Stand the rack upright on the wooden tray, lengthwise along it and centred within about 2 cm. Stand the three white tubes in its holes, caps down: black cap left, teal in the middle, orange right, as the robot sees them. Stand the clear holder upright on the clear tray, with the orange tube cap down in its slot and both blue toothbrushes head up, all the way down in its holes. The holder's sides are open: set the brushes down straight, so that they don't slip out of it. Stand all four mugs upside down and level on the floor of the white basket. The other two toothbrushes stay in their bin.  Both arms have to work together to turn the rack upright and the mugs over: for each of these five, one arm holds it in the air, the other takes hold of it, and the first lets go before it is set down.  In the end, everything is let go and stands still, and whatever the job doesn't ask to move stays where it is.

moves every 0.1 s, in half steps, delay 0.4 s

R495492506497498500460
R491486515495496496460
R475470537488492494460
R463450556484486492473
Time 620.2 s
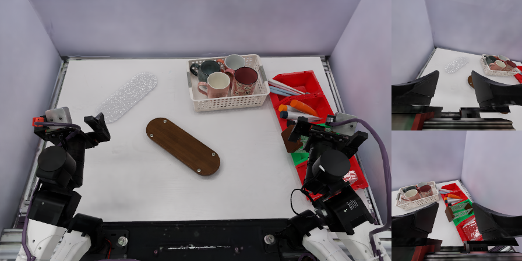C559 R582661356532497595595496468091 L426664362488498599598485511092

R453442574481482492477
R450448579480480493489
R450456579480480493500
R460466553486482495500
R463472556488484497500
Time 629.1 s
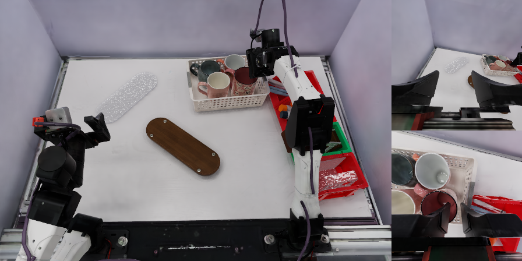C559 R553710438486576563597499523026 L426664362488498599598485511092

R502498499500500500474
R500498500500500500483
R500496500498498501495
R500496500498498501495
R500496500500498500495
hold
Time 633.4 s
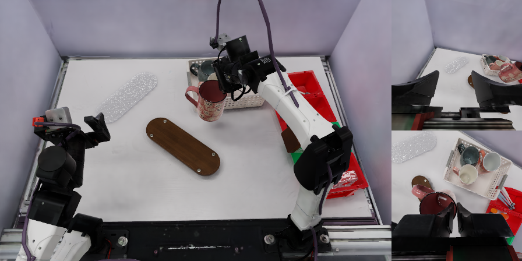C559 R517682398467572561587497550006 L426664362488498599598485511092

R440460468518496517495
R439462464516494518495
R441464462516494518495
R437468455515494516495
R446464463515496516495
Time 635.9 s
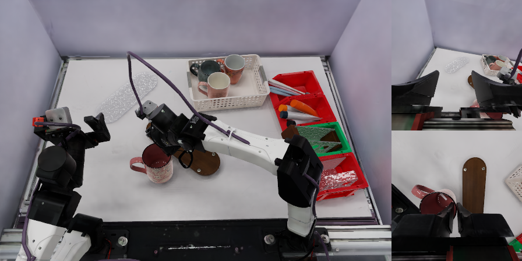C559 R474703357451577541563498577006 L426664362488498599598485511092

R468484517508506514495
R469478519509506515495
R468474517511506517495
R469470519511506517495
R469470519511506517495
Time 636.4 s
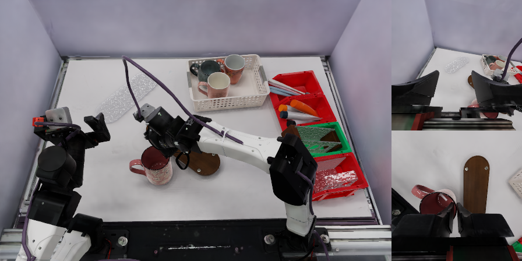C559 R473708357453579540563498578006 L426664362488498599598485511092

R471468518511506517495
R471468518511506517495
R471468518511506517495
R472470516509506515495
R475472514508504514495
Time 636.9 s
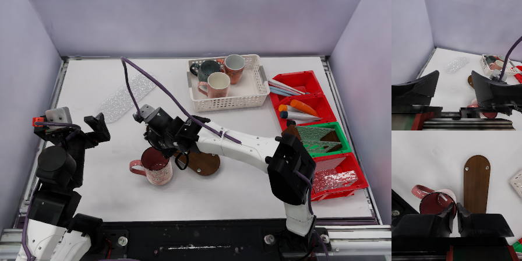C559 R473708357453579540563498578006 L426664362488498599598485511092

R482478509506502511495
R489488506503502508495
R497496502
hold
R503500498
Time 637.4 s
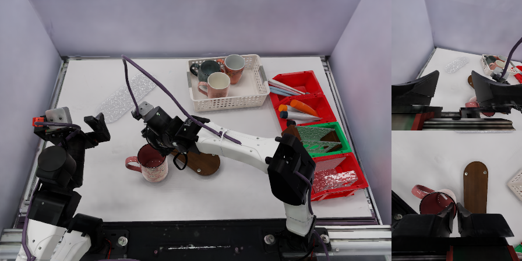C559 R469705359450574545565499576006 L426664362488498599598485511092

R505500496
R505502496
R505500496
R503502498
R503502498
R503500498
R503502498
R503500498
R503502498
R503502498
R503502498
R503502498
R502504499499498496495
R500508500501496494495
R498516501500496493495
R495522504500494490495
R492526506500494490495
R490530507500494487495
R489532509499494488495
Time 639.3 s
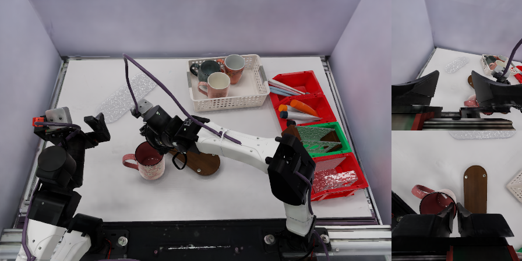C559 R468705360449573545566499575006 L426664362488498599598485511092

R489530509500494490495
R490524507501494492495
R492522506500496493495
R492518506501496494495
R492514506501496494495
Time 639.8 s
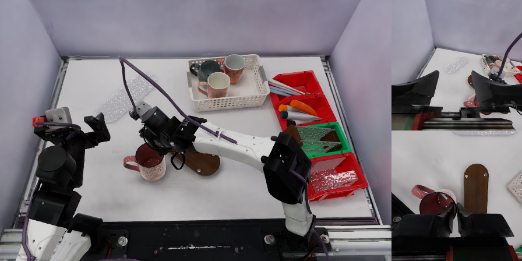C559 R468708360451575544564497576006 L426664362488498599598485511092

R492512506
R492512506
R492512506
R494512505
R497508502
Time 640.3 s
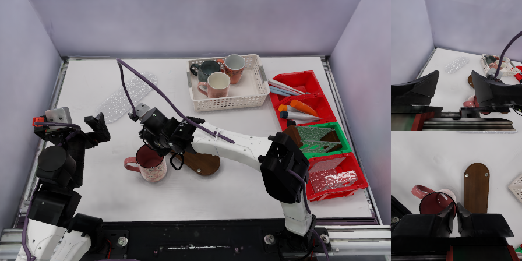C559 R468709360451576544564496577006 L426664362488498599598485511092

hold
hold
hold
hold
hold
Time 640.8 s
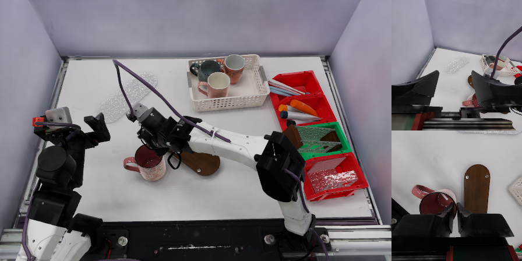C559 R467710361452576543562495578006 L426664362488498599598485511092

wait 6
R502502499500500500521 L500500500500500500460
R502502499500500500521 L500500500500500500460
R502502499500500500519 L500500500500500500460
R506506498 L500500500500500500472
R506502498 L500500500500500500476
R506494498498502501500 L500500500500500500487
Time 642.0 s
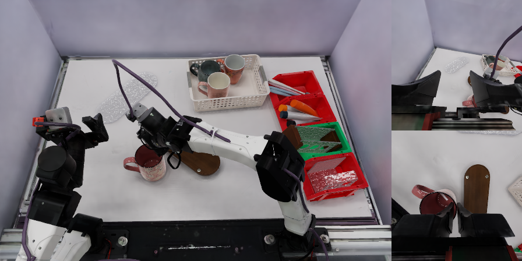C559 R466710361452576544562495578025 L426664362488498599598485511054

R506476498501502504500
R506456498503500508500
R518430504507502512500 L506490508498502501500
R529404508508504517500 L512482516496504501500
R529418508507506512500 L512480516
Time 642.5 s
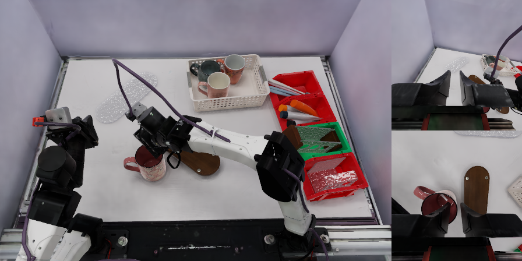C559 R466709361451576544562495578026 L426664362488498599598485511027

R551428527505512509500 L530456535496508501500
R569444543502516506500 L545438551493512500500
R572464568500522503500 L556430566490514500500
R569470580500524503500 L555438571490512500500
R555480579498520501500 L552454564490512500500
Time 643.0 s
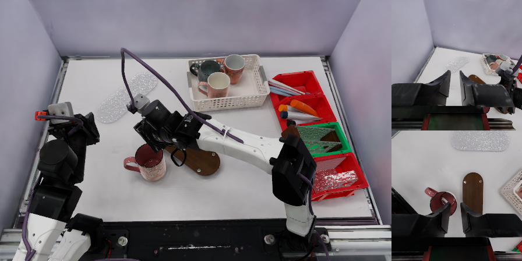C559 R467695361444568548563497578026 L427663364489501599598486511027

R538490556497514500500 L537468542493510500500
R535502562497514500500 L542462541496510498500
R532520568496516498500 L548464546496510498500
R536530583495518496500 L561466559493512498500
R533530576495516496500 L549476548493510498500
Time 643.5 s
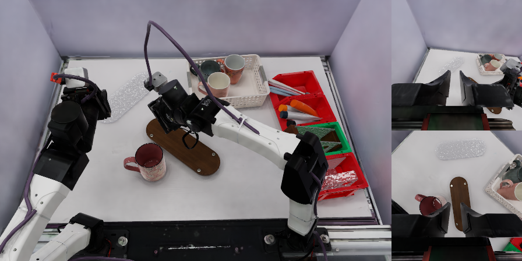C559 R477687376448563558573498568026 L438654379497510599599489504027

R537526578496516498500 L547482547493508498500
R536520576497516500500 L551484547494510499500
R537518585498516501500 L562480558494512499500
R531520570498514501500 L552486548494510499500
R539524574498514501500 L553494545493510498500
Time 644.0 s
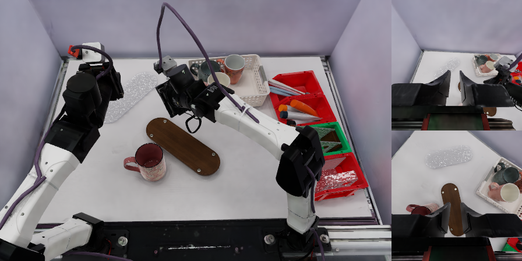C559 R481687387453562562579498562026 L445651388501514599599490500027

R541522577498514501500 L555494546493510498500
R545516591501516502500 L567492554493510498500
R535516574501514502500 L557496545496510498500
R545520574501514502500 L557506542494510499500
R548522572501514502500 L556508540494510499500
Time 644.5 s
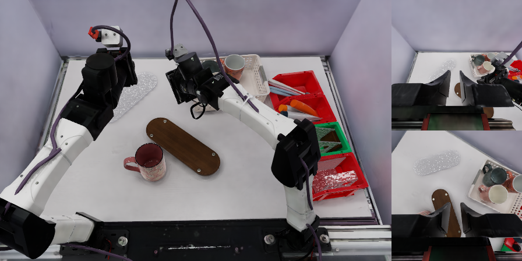C559 R487687401458561567585499553026 L455651400506520598600491496027

R555520584502516503500 L569502550494510499500
R542518568501512502500 L559502540496510498500
R550520572501514502500 L558514536493508498500
R555522571501514502500 L557518535493508498500
R563522578502516503500 L569516543493508498500
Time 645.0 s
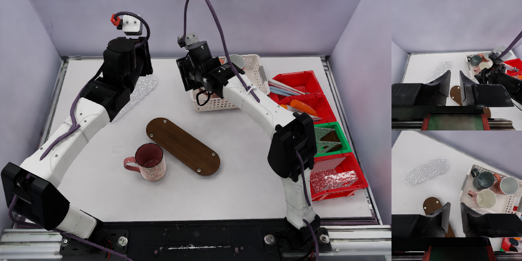C559 R494687415464559572589500545026 L466654410510524596599492491027

R552524564501512502500 L560514535496508498500
R557524565501512502500 L558524533494508499500
R561522566501514502500 L556526530494508499500
R570520575504514502500 L568522539496508498500
R556520560503512500500 L558518529496508498500
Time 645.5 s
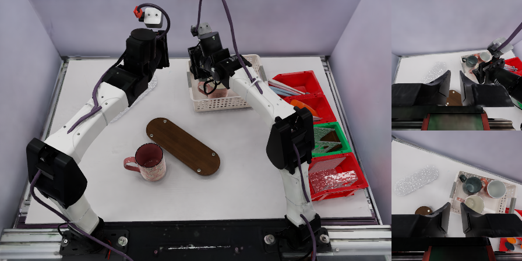C559 R503688427470556577593501536026 L478659419515529595599493487027

R564526560501512502500 L560530525493508498500
R566524560501512502500 L558534523493508498500
R575524568503514500500 L566534530493508498500
R560524555503512500500 L558528523494508499500
R569526553502512499500 L559538520494508499500
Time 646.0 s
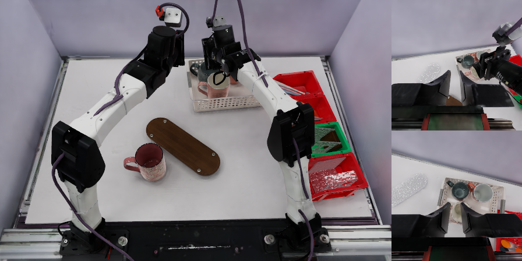C559 R514689438477554581596501527026 L487668426517534592598495483027

R573528552502512499500 L558540516494508499500
R585524561503514500500 L564542521494508499500
R568526549503510500500 L556534517496508498500
R570532545500510500500 L555542513493508498500
R566536540499510498500 L553546510492508499500
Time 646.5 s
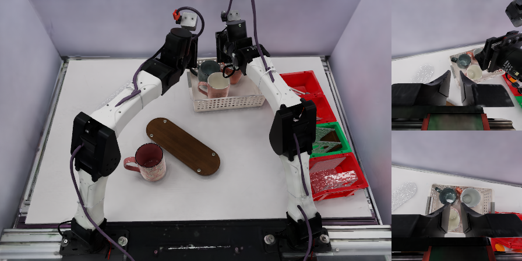C559 R524690447482552583598502520026 L496676431520538590598495480027

R565536541499510498500 L555542513494506499500
R554538534499508498500 L550538509496506498500
R542540525496504498500 L540540502494506499500
R532538518 L530530500494504499500
R526534518496502498500 L524518502
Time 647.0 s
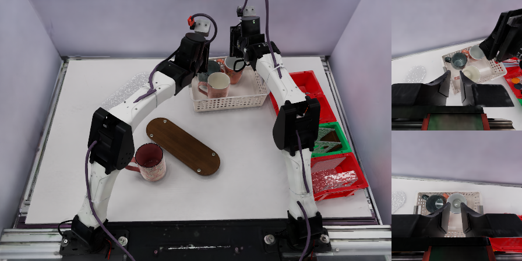C559 R537692456490550586599502510026 L507687436523541588597496476027

R523536513 L522512503498502497500
R523534513 L522512499
R525534509 L523510500498502497500
R525534509 L519506498
R522536509 L516504498
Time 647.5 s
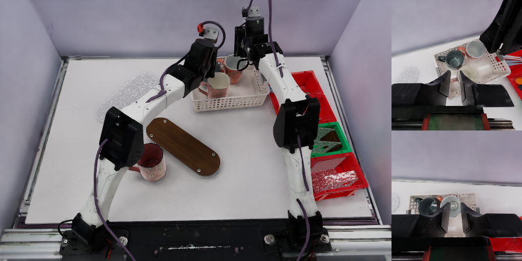C559 R540695458492550586600502508026 L511695436524545586597497474027

R519538508493500498500 L512506496499502498500
R516542505493500498500 L512508496497502500500
R516542505493500498500 L510508497
R517538502493500498500 L510506497
R518536504493500498500 L510502497
